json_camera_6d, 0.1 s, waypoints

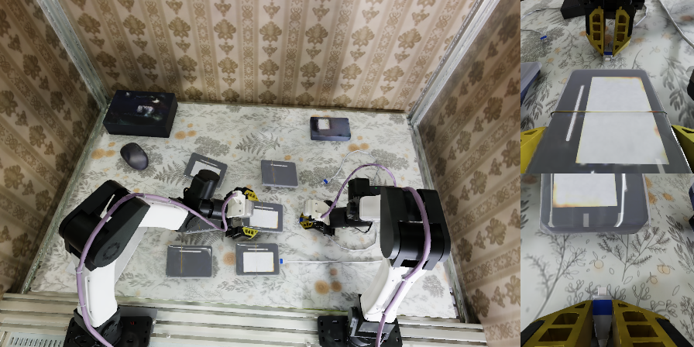R 129 139 942, -81 14 57, 9 -93 37, 12. L -17 121 910, 89 21 42, -3 92 -40, 83. Camera 884, 1 -53 -85
{"right": {"position": [0.129, 0.139, 0.942], "rotation": [-0.577, -0.350, -0.738, 0.092, -0.926, 0.367], "gripper": 0.012}, "left": {"position": [-0.017, 0.121, 0.910], "rotation": [0.464, -0.342, -0.817, -0.027, 0.916, -0.399], "gripper": 0.083}}

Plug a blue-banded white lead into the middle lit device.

{"right": {"position": [0.115, 0.141, 0.930], "rotation": [-0.511, -0.357, -0.782, 0.057, -0.922, 0.383], "gripper": 0.000}, "left": {"position": [-0.017, 0.121, 0.910], "rotation": [0.464, -0.333, -0.821, -0.024, 0.922, -0.388], "gripper": 0.043}}
